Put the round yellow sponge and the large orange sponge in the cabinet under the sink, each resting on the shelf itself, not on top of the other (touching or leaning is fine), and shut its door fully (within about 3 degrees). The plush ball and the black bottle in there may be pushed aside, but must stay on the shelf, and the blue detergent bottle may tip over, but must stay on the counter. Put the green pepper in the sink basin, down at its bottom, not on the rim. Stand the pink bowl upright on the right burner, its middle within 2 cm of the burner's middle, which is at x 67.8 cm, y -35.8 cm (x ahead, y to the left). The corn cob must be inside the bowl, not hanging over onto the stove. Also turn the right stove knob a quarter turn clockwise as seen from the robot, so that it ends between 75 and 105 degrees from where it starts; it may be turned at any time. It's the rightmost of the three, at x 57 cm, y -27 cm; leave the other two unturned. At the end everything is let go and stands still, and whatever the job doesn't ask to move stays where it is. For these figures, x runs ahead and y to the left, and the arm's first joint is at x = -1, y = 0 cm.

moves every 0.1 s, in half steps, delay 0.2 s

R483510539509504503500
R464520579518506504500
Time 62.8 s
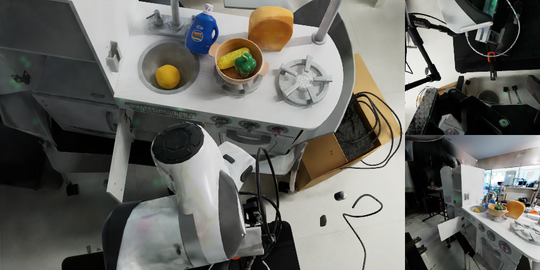C570 R517708279525594479403524491089e504605181

R443532622526510505500
R429538648530514506500
R421540665531516508500
R419542673531518510500
R419542676530518512500
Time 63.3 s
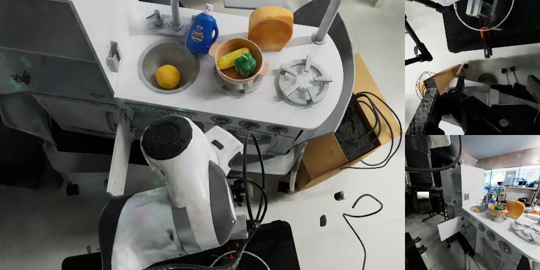C570 R509713298522597495402522498089e504604190

R420542678531518513500
R422544679531518513500
R424544679530518512500
R430546682529516511500
R433548684530516509500
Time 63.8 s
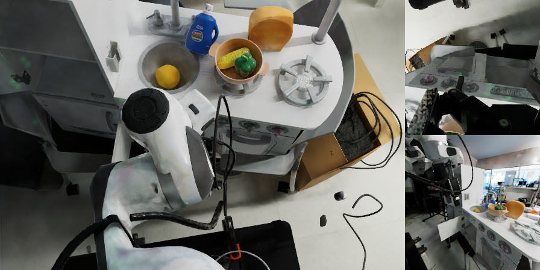C570 R494721328514598515401512512089e502606213

R439554687529516511500
R442558687529514511500
R451564688524512509494
R463568688523512508494
R476564668517508505493
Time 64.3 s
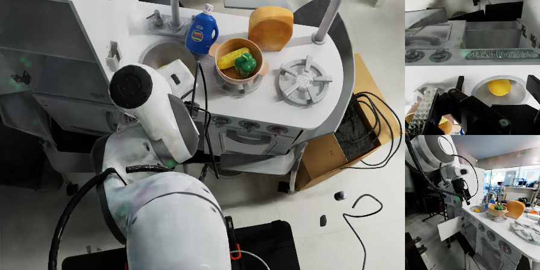C570 R482730358508594532402502521087e500614236

R489560649513506501500
R496540606508504500500
R499518571507504498500
R500502544506502497500
R502492527
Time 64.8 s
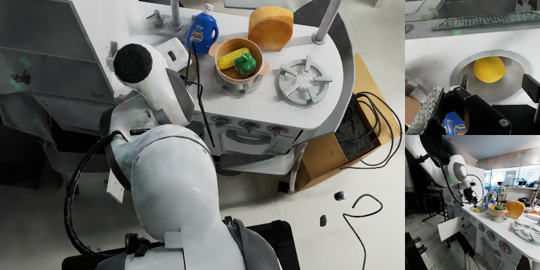C570 R479741379506593537403497524080e498626254

R502490518
R503490514
R503494511
R503500506
R503502503
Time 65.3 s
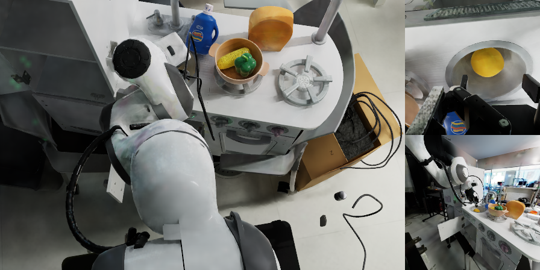C570 R479740382507592539403497524080e497628256

hold
hold
hold
hold
hold
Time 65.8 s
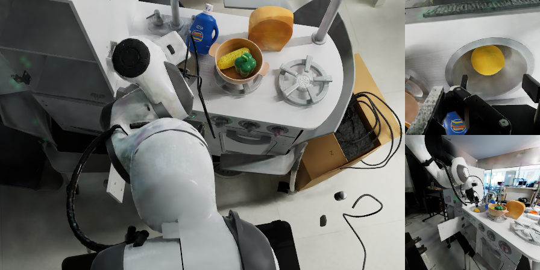C570 R479740382508592539403498525080e497629257

R502524504494502500500
R503550511492502500500
R503570520492502500500
R499580527493500502500
R499576530493500502500
R502568530
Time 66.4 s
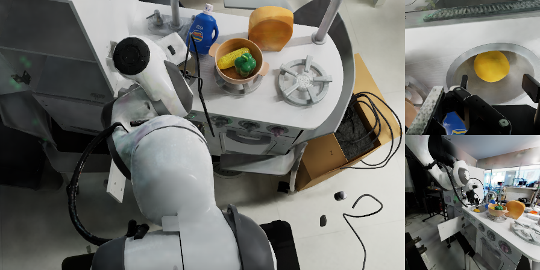C570 R480748383509593535403500526080e497633260

R502554530
R502546530
R501528523
R500514517
R500504511
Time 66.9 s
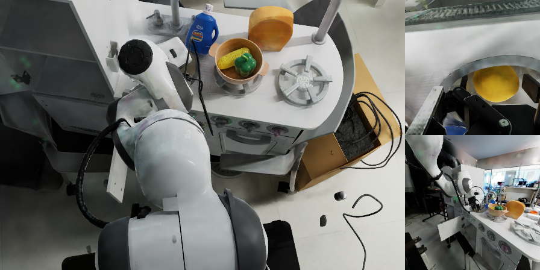C570 R480759387510594533403501526080e496641265

R499500507
R500496503497498503460
R500494500497498503460
R499494499497498503460
R497496497497498503460
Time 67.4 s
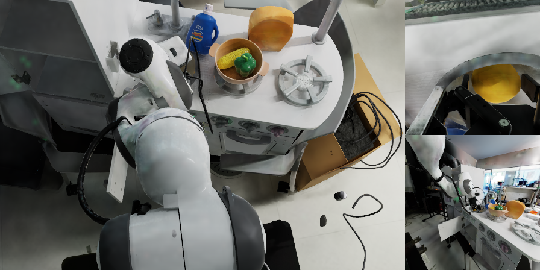C570 R481759388510594534404501527066e496642267

R498502493497496503460
R497500494497496503460
R497502494497496503460
R497502494
R497500494
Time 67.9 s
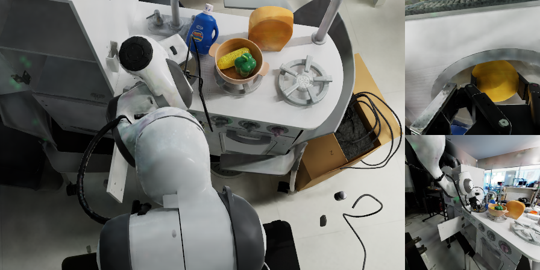C570 R481758389510594534404501527056e496642267

R498500496
R498500496
R498500496
hold
hold
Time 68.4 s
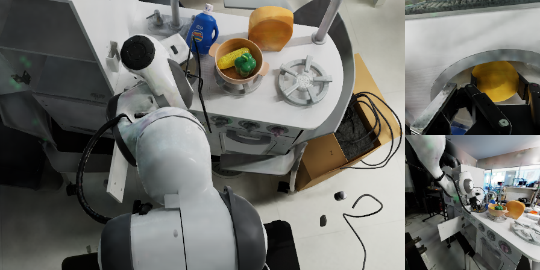C570 R480758388509594533403500525056e496642266

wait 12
R498466490
R498434484
R495390473503502500490
R492356462
R494356428504504504490
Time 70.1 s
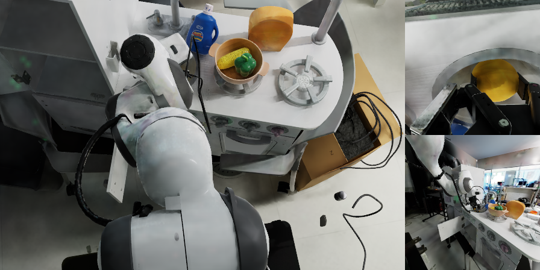C570 R480753387508594533403500525056e497638263

R494370398506506508490
R501420368506510514490
R504462353509512520490
R506506348512514522490
R507532350512516522490
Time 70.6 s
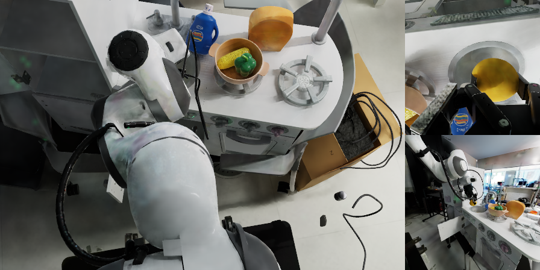C570 R478733373505593536404494528056e498622249

R506558365512516519490
R507572382513516515490
R506582418513512510490
R501588443510510507490
R497602477509506503490
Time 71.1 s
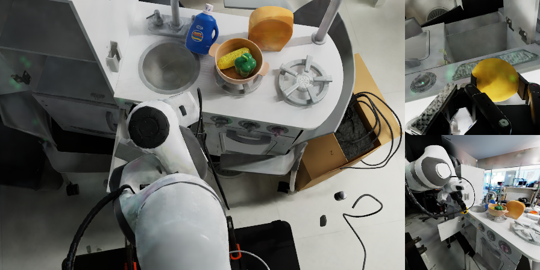C570 R480745347498591541408482534056e498616240

R494620503507504498490
R497640527507502493490
R497656544508502488490
R502660568512502484490
R502660588516502480490
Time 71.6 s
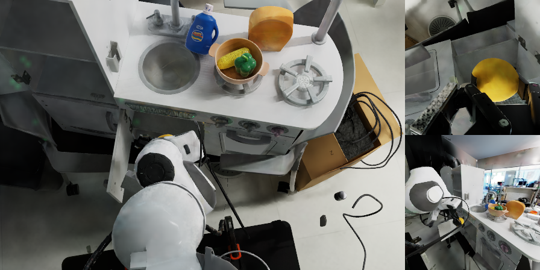C570 R481767339500591542409482537056e485625248

R503648605521504478490
R503636616523504475490
R503612622526504475490
R502592626528504477490
R499570623529502478490
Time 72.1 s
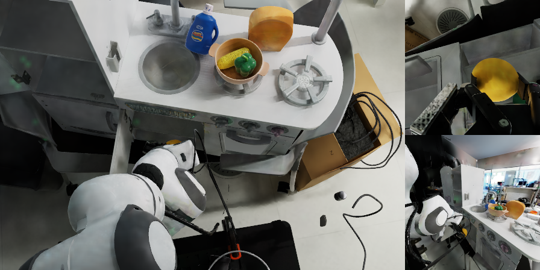C570 R485792347514588546409492542056e465650259

R496554620528502479490
R495544613526502481490
R493538609524502481490
R492538602521500484490
R489538597519498485490
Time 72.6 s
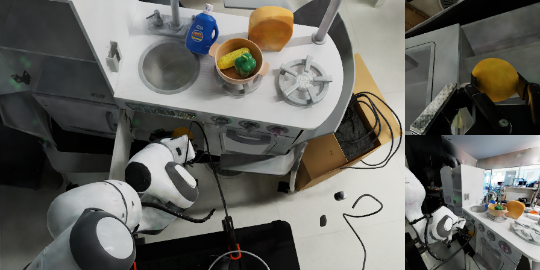C570 R490802363528578556412499547056e452675260

R485542588515498490490
R485544582513496493490
R479536566510496495490
R475524553508494497490
R473514540507494498490
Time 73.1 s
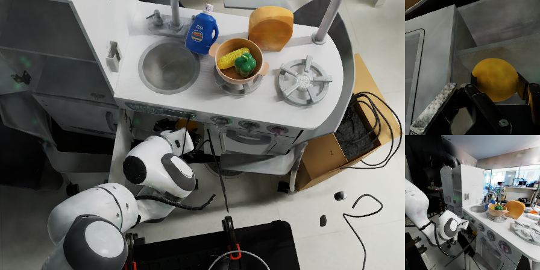C570 R493808372534573559413501549056e450687259

R471508536506494500490
R471504531506494500515
R471504531504494501515
R474504525504496501515
R479504519503496500507
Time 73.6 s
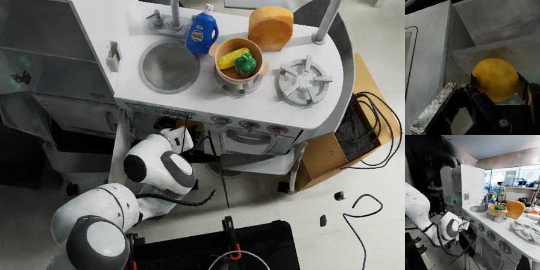C570 R492809374534572560412501548063e451692259

R486502512
R493500504
hold
hold
R500498497
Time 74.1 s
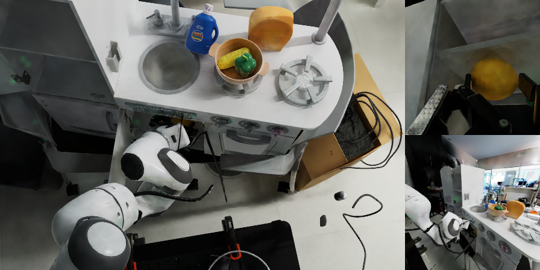C570 R489810377532571562411500546070e451694259

R500498497
R500498497
R500498497
R500498497
R500498497
R500498497
R501498496
R501498496
R501498496
R501498496
R501498496
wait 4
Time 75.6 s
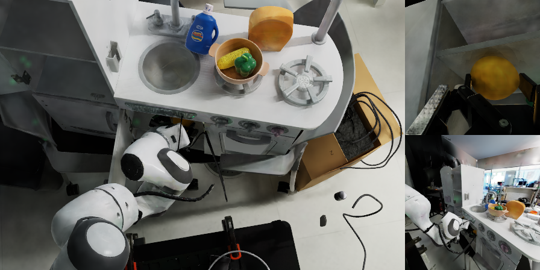C570 R489810377533571562411500546070e450694259

hold
R491482486
R484464471
R479454455494496503500
R476450444492492503500
R483458437485486505500
R488468434478482506500
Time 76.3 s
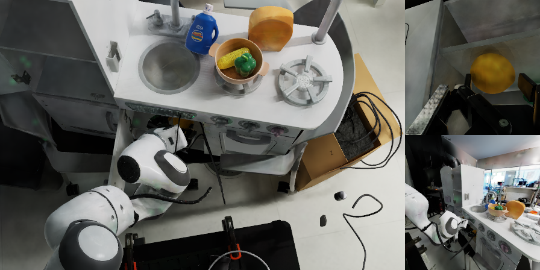C570 R487805373533572562411501545070e449688258

R490472432472474506500
R491470437469470509500
R493450438468466511500
R494430437468462511500
R493398435468458508500
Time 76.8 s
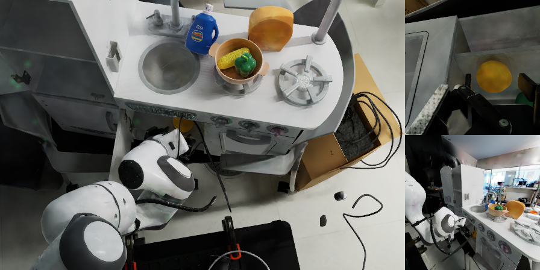C570 R486802361524581553406507533070e454670259

R494374434469456507500
R497350436473458502500
R500336439476460499500
R504324446480462495500
R506318450483464492500
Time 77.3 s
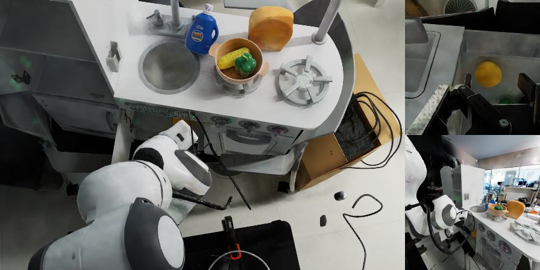C570 R486783351511590542401509508070e475642259

R516312460486466489500
R523308467487466488500
R541312483485462486500
R555318497485458486500
R573336522483452486500
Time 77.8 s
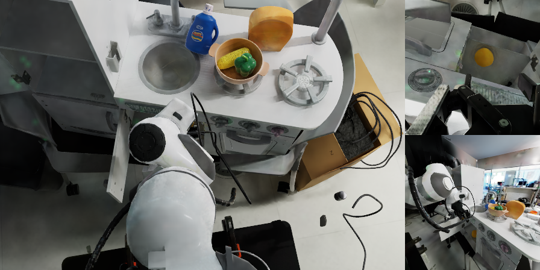C570 R488751346510593535402516486070e496618242

R586352543483446486500
R598376574483442489500
R605396599483440492500
R608422621483440495495
R610442637483442495495
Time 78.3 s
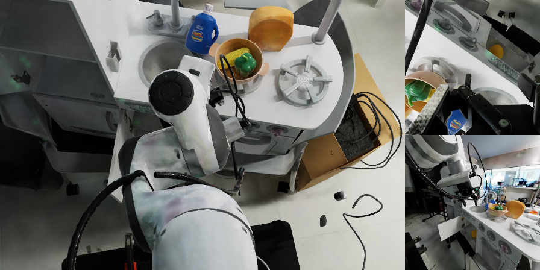C570 R505722351510596528414523454070e505610229

R603466647484444499495
R599484651484446502500
R580498639489454506500
R564506624490462507500
R535510594495476509500
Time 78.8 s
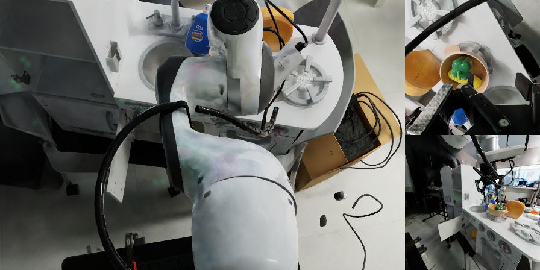C570 R526710368509598520436521426064e511615238

R512510569499486510500
R499508551502492510500
R494506538502494510500
R495506531502496510500
R497506530502496510500
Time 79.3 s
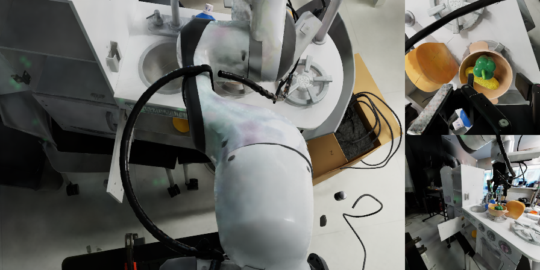C570 R531711376508598518443519420064e515622248

R499506527503498508500
R502504521
R502500513
R500496506
R497494500
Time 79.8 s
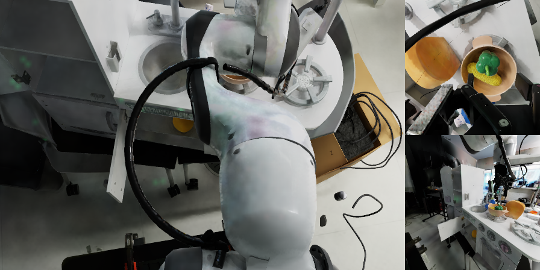C570 R531712380503598518443517420064e516624250

R497496497
R498498496
R500498494
R500500494
R500500494
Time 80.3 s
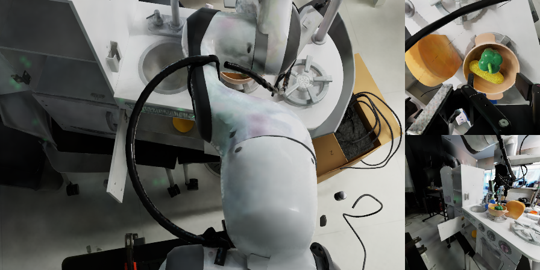C570 R530712380503598519443517419064e516625251

R500500494
R500500494
R500500494
R500500494
R500500494
R500500494
R500498494
R501498496
R501496496
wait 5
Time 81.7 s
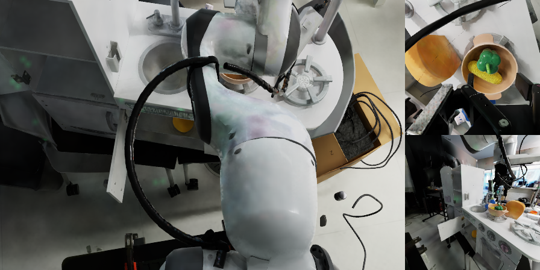C570 R530711380503598519443517419064e516624250

hold
R502530507499500499500
R502558513496500499500
R502582518494500500500
R502598527494500500500
R502596530494500500500
R504586531
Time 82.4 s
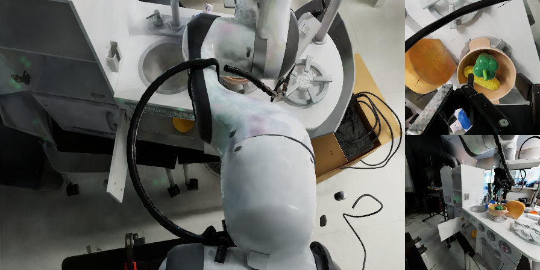C570 R530719378502599515443514419064e516626252

R504570534496500499500
R505560535
R507540534
R501538525
R501538523
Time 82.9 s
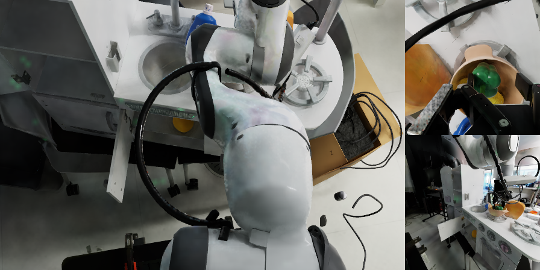C570 R530729380501599513443511419064e517631257

R502538521
R501534520497500497460
R501530520497500497460
R502532518496500499460
R502534516496500499460
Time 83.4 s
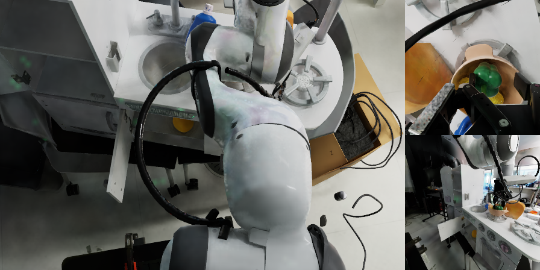C570 R530729381501599513443512419050e517631257

R503530517496500499460
R503530517497500497460
R503530517497500497460
R503530517
R503530517
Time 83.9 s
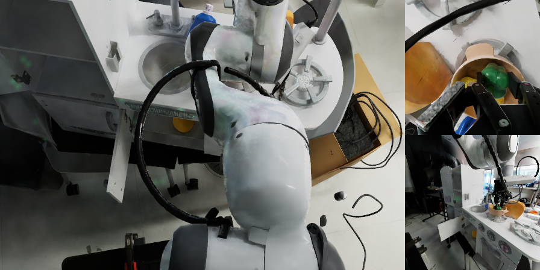C570 R530729381501599513443512419041e517631257

R503530514
R503530511
R503530511
R503530511
R499498513
R496466513
R468432516500510500490
R440402520501518501490
